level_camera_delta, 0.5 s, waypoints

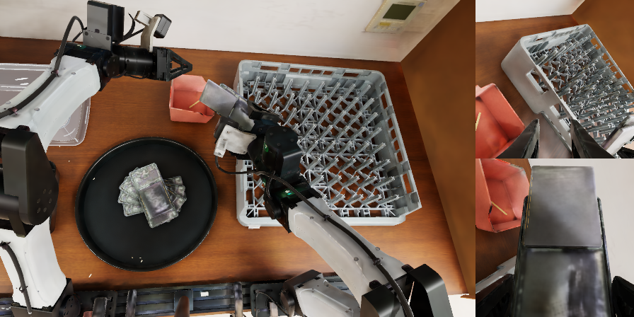R 98 559 346, -30 31 90, 30 -87 40, 73. L -46 541 461, 85 40 35, 53 -63 -56, 24. Camera 760, 14 91 39, 99 -15 0

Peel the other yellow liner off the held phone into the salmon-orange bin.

R507517494466536593481 L539494440475482476501
